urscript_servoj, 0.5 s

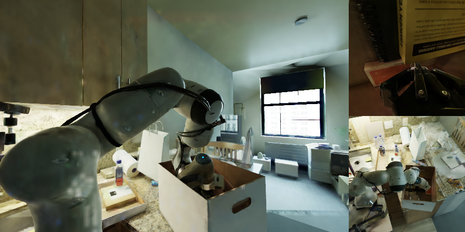R joints -34 55 33 -121 23 200 -18, 643 -29 23, 50 16 -85, 32 88 36, 0. Camera -107 -349 498, 81 59 1, 59 -81 -1
servoj([-0.5986, 0.9591, 0.5761, -2.1064, 0.4014, 3.4830, -0.3120])
rq_move(255)

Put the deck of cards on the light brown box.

servoj([-0.4382, 0.8637, 0.4115, -2.1042, 0.5159, 3.4212, -0.3107])
